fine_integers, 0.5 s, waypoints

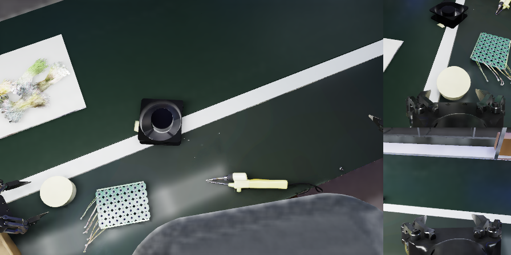R 299 -446 246, 75 31 -59, 38 -92 0, 88. L 260 355 66, 28 -58 -76, -90 -43 0, 88. Camera 110 1 954, 28 -5 -96, -16 -99 0
29879,-44574,24550,-25991,-5102,-13244,8780,25999,35499,6642,22411,-14115,8175,8780

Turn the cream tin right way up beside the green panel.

29879,-44574,24550,-25991,-5102,-13244,8780,27386,32034,2015,22420,-14110,8180,8780
